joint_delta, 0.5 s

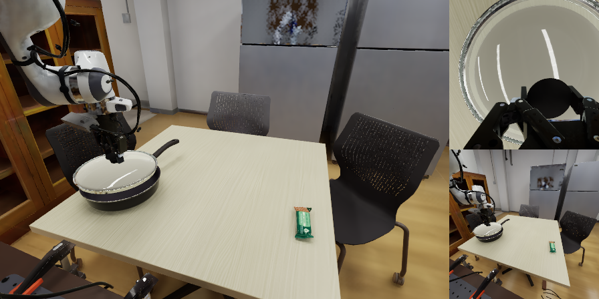R joints 25 41 1 -107 -3 147 38, 562 282 147, -1 0 -100, 19 98 -1, 59. Camera 18 -332 552, 83 32 -46, 35 -94 -1

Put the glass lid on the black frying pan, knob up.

R500544498534499515499460
